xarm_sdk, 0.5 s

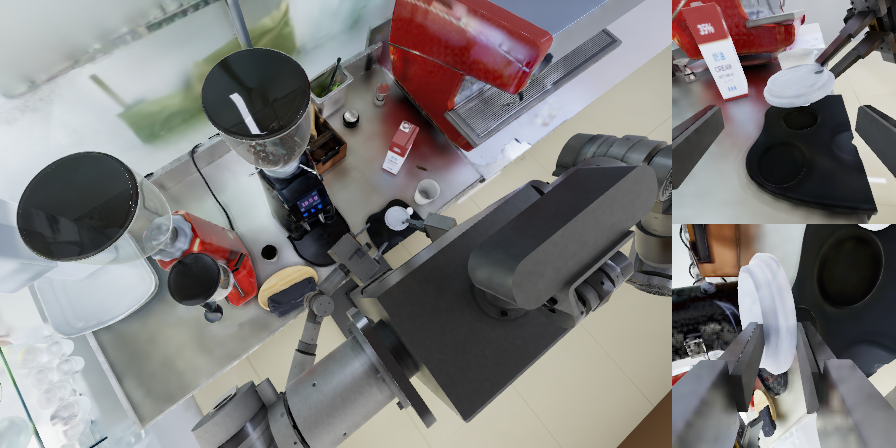R 165 -188 103, 76 37 -54, -49 -23 -84, 18. L 198 -57 117, 19 -96 -19, -97 -17 -15, 79. Camera 113 182 1038, 20 -16 -97, -58 -82 1
right.set_servo_cartesian([165.0, -188.3, 103.5, -122.5, 0.3, -64.5])
right.set_gripper_position(189)
left.set_servo_cartesian([197.8, -57.3, 116.9, -141.8, -75.7, -117.6])
left.set_gripper_position(839)

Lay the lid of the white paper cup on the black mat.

right.set_servo_cartesian([164.1, -150.0, 46.8, -122.1, 0.5, -61.9])
right.set_gripper_position(169)
left.set_servo_cartesian([189.2, 34.4, 128.1, -148.6, -75.4, -109.7])
left.set_gripper_position(850)
